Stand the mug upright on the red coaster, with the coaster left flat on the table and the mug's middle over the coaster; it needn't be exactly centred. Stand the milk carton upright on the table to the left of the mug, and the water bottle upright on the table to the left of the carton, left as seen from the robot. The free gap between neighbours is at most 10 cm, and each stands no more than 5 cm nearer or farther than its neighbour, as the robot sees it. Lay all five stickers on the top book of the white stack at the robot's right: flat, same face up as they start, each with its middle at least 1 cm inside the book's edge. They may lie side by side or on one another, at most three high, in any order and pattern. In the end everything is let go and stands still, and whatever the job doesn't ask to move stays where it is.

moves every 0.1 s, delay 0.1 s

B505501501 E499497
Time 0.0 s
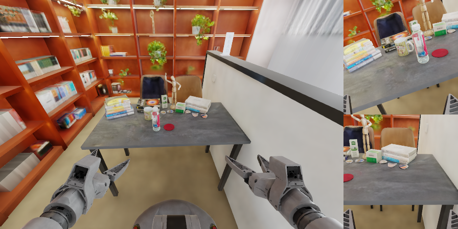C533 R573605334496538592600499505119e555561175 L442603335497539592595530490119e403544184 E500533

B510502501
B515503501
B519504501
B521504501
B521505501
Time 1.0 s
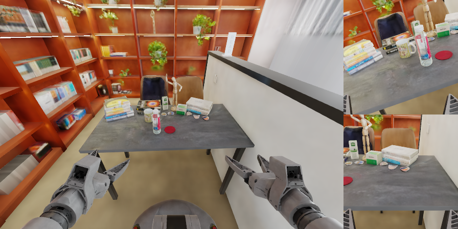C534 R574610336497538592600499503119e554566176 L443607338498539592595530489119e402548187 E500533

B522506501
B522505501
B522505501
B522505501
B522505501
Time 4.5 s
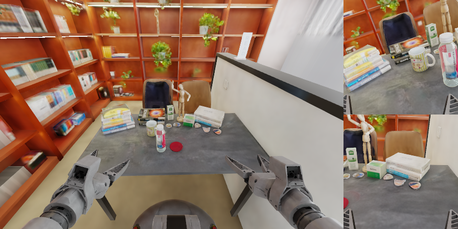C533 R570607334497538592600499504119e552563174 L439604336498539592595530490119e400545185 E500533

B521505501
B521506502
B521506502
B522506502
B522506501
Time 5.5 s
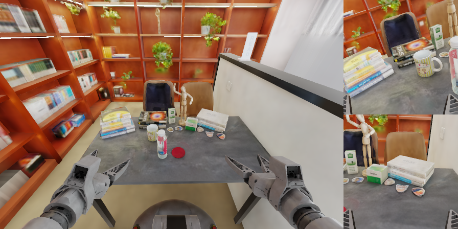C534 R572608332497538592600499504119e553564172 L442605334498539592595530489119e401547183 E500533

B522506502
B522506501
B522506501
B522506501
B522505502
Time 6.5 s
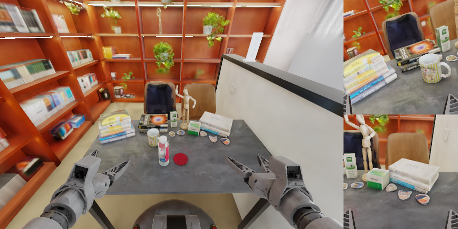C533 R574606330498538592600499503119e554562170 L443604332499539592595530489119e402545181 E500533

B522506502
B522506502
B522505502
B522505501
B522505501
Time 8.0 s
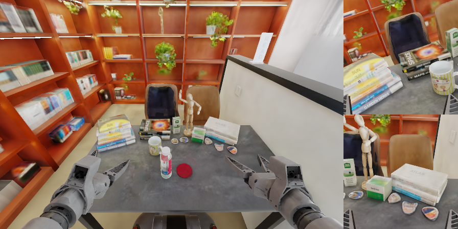C533 R572605334498538592600499503119e551561175 L441603338499539592595530488119e399544187 E500533

B521506502
B521505502
B521505501
B522505501
B522505501
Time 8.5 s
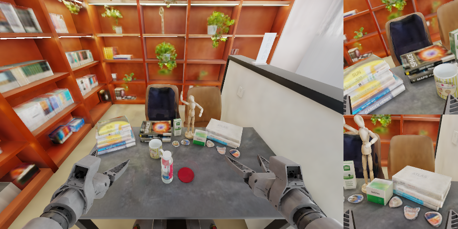C533 R572604334498538592600499503119e552560174 L442601337499539592595530488119e400543187 E500533

B522506501
B522506502
B522506502
B522505502
B517504501
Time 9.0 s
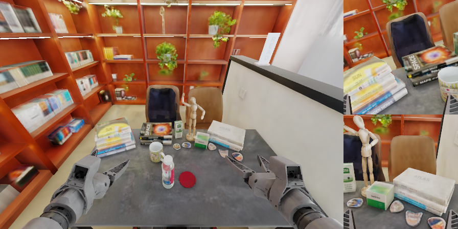C534 R572606334497538592600499504119e553562173 L441603335498539592595530489119e401544184 E500533

B512503500
B507503500
hold
hold
hold
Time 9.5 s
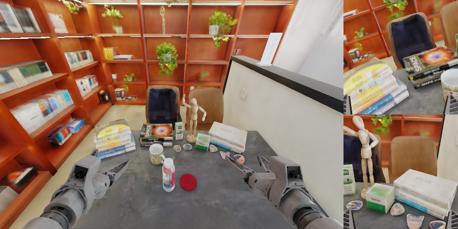C534 R571608331497538592600499504119e553564171 L440606332498539592595530489119e400546181 E500533

hold
L512505497498505498467
L523510493496511497467
L529515491495513496485
L530516490495514496505
L530515490495514496500
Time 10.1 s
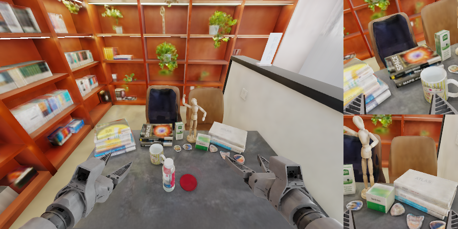C534 R571608330497538592600499504119e553564171 L451610330515543589593524472085e398543183 E500533

L529516490495514496500
L529515490495514496500
L529514491495513496500
L530513492495513496500
L530514492495514496500e484502524
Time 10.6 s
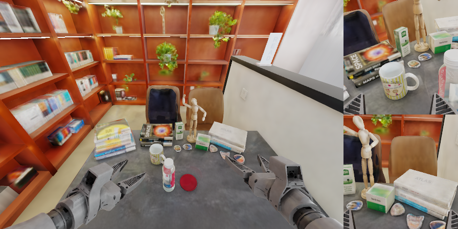C534 R571608330497538592600499504119e553564171 L467617325539549578585514449085e392541189 E500533

L517509495497509498500e488500517
L515507496498508498500
L518507495497508497500
L517508496497508498500
L510505498498505499500
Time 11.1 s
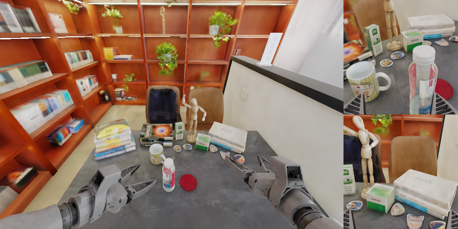C534 R571608330497538592600499504119e553564171 L476621323553551568576507436085e388543196 E500533

L508505497498504499500
L509505497498505499500
L509506497498505499500
L507505498499503499500
L506504498499503499500
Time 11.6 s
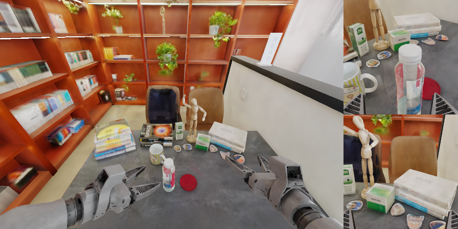C534 R571608330497538592600499504119e553564171 L481624321558551563572504431085e386544201 E500533

L506502498
L505502499499502499500
L505502499499502499500
L505502499499503499500
L503502499
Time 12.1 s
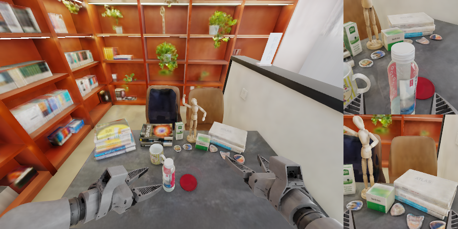C534 R571608330497538592600499504119e553564171 L483625321561551561569502428085e385545203 E500533

hold
hold
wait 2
L509505507
L518510515
L519512523
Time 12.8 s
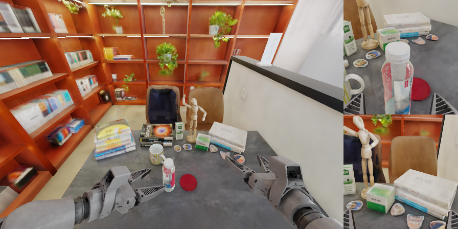C534 R571608331497538592600499504119e553564171 L488627322563551559568500427085e384549209 E500533

L518511526
L516510525
L513508523
L509506520
L503502514
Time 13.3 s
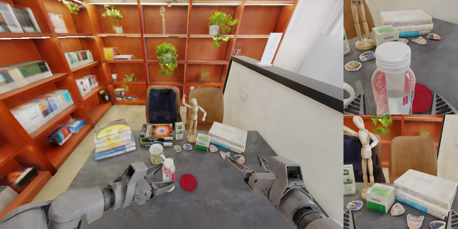C534 R571608330497538592600499504119e553564171 L496633330563551559568500427085e383559222 E500533

L503502511
L505505508
L503505510
L502503510
L501503508
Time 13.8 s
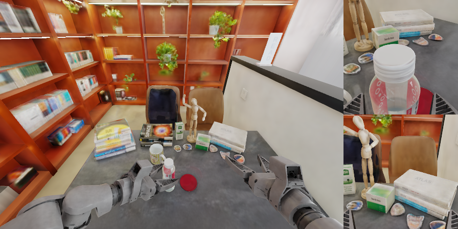C534 R571608330497538592600499504119e553564171 L499635334563551559568501427085e384563227 E500533

L500502507
L500503506
L501504506
L501503506
L499501505
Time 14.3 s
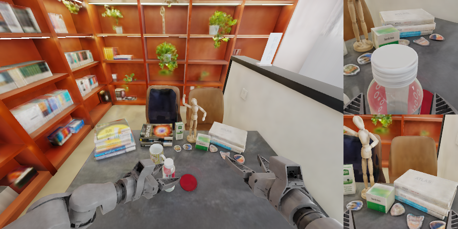C534 R571608330497538592600499504119e553564171 L501636335563551559568501427085e385566229 E500533

L498501504
L498502502
L498501502
L497501502
L498501502
L498500501
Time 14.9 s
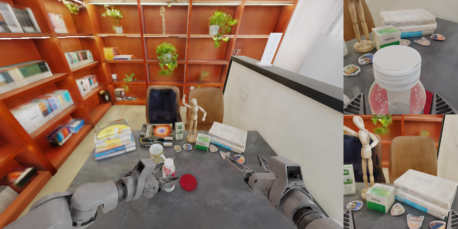C534 R571608330497538592600499504119e553564171 L501637336562551559568501427085e385567229 E500533

hold
hold
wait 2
L500500500500500500495
L500500500500500500495
L500500500500500500492
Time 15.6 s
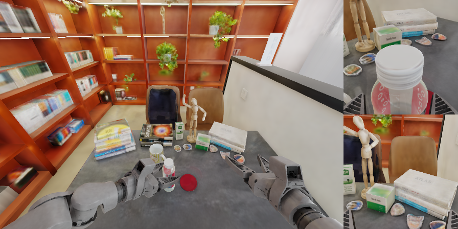C534 R571608330497538592600499504119e553564171 L500637336562551559568502427082e385567229 E500533

L500500500500500500492
L500500500500500500492
L500500500500500500492
L500500500500500500492
L500500500500500500492
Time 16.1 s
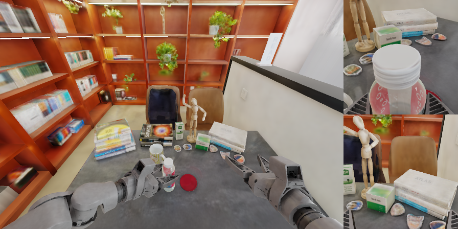C534 R571608330497538592600499504119e553564171 L500637336562551559568502427068e385567229 E500533

L500500500500500500492
L500500500500500500492
L500500500500500500495
L500500500500500500506
hold
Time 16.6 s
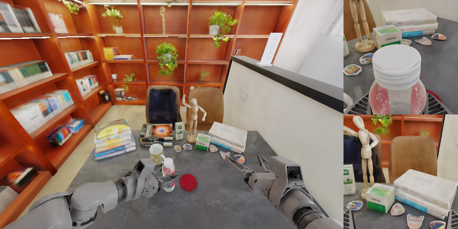C534 R571608330497538592600499504119e553564171 L500637336562551559568502427066e385566229 E500533

hold
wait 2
L497488500500499500500
L494476501500498500500
L488476498500496500500
L480482497499494500500
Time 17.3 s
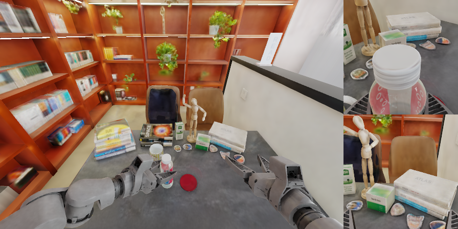C534 R571608330497538592600499504119e553564171 L496629338559551563571504430066e384563226 E500533

L475490496498493499500
L473494496498492499500
L472497498499491499500
L472498499499491498500
L471500500499491498500
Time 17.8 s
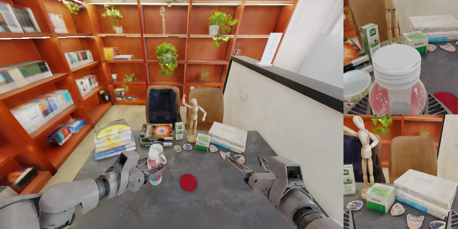C534 R571608330497538592600499504119e553564171 L481626339549551570581503441066e385558214 E500533

L470501501499491499500
L470504502500491499500
L470505502500491499500
L480504501500494500500
L484507501500495500500
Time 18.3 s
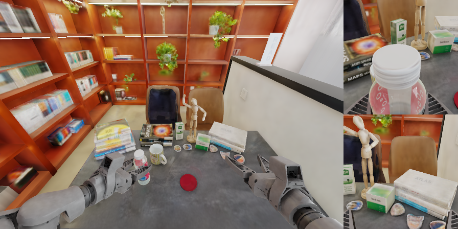C534 R571608330497538592600499504119e553564171 L467627340539552576588502453066e387556205 E500533

L484509502500495499500
L483510502500495499500
L490505501
L495506500
L497508501
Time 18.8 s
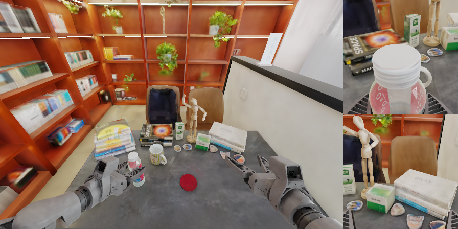C534 R571608330497538592600499504119e553564171 L461631340535551578591502458066e389556202 E500533

L498509501
L499506502500499500500
L500504501
L499504502
L498504502
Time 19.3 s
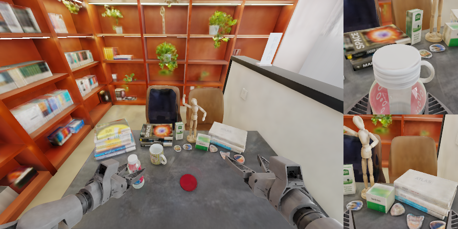C534 R571608330497538592600499504119e553564171 L460635340534552578591502459066e389558203 E500533

L499503502
L500503501
hold
hold
hold
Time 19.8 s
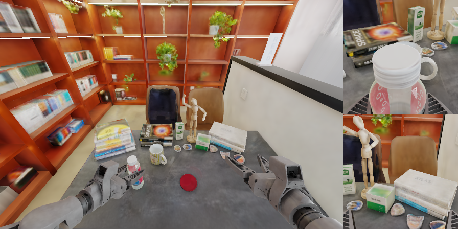C534 R571608330497538592600499504119e553564171 L459637340534552578591502459066e389558203 E500533

hold
R500500500500500500494 L501499501501499499520
R500500500500500500494 L501499500501499499520
L499500501500500500513
hold
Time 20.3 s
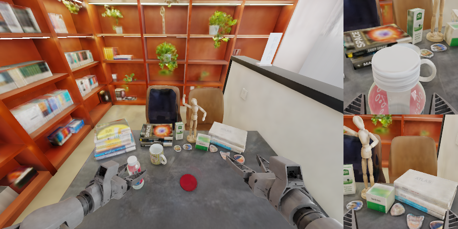C534 R571608330497538592600499504112e553564171 L459636340534551579591502459084e390559203 E500533

hold
hold
hold
R487503504499497500500 L496493489
R474507509498494500500 L491486478
R466507513498492499500 L491484470
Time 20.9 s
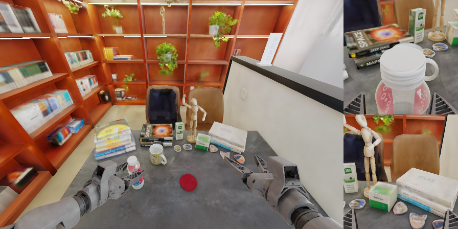C534 R568610331495540592600499506112e554566171 L457635339534551579591503459085e390556200 E500533

R466506514499491499500 L491485468
R466505514499491499500 L490485469
R466507513499491499500 L489484469
R466507513499491499500 L489484469
R466507513498491499500 L489484469
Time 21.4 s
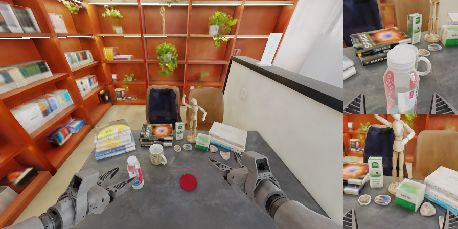C534 R550614337480543588597499522112e561577179 L451625323534551579591502459085e394540186 E500533

R466507514498492499500 L494491481
R466506514499492499500 L498497492e513499486
R467507514499492499500 L501498499e512507489
R468507514499491499500 L499498501
R467506514499491499500 L500498501
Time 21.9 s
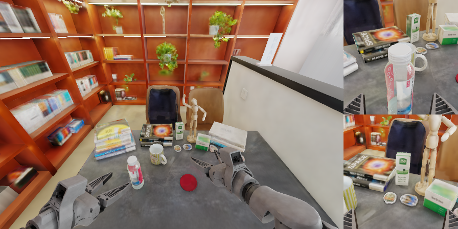C534 R532619342468547582593499536112e566589191 L449623318534552579591502459085e399534179 E500533

R467506514499492499500 L501498501
R467506515499492498500 L501498501e508506493
R468507515499492498500 Le509508492
R468506515499492499500
R468506515499491499500
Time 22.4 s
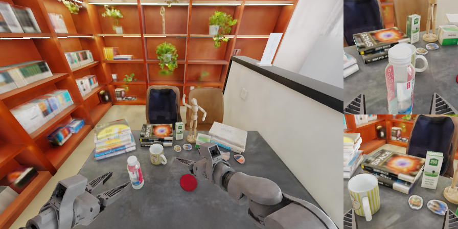C534 R515624348457550575587500549112e568599206 L449623319534551579591502459085e401536178 E500533

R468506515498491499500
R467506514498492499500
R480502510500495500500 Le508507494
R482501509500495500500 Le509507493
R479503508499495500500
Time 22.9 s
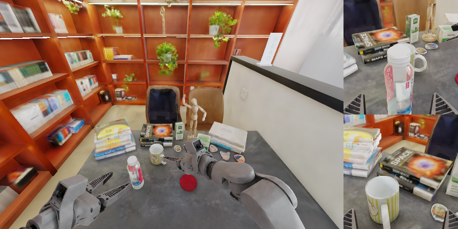C534 R503627352450552569581500559112e568604220 L449623319534551579591502459085e402537177 E500533

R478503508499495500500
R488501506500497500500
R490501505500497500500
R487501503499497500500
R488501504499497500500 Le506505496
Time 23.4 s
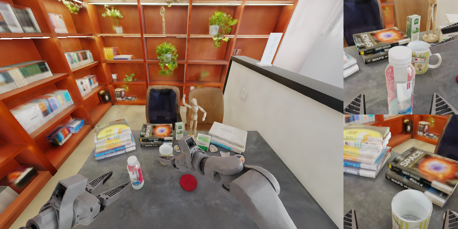C534 R495629355446554565577500564112e567606227 L449623319534551579591502459085e404538176 E500533

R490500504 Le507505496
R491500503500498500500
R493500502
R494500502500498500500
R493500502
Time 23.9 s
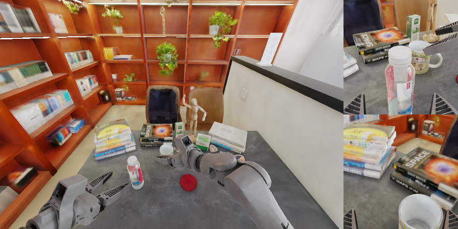C534 R492630356444554563575501566112e566607231 L449623319534551579591502459085e405539175 E500533

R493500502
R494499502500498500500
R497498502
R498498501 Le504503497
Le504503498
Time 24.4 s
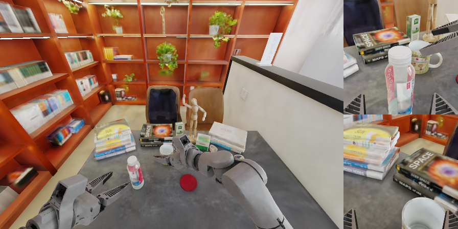C534 R490630357443554562574501567112e566607233 L449623319534551579591502459085e405539175 E500533

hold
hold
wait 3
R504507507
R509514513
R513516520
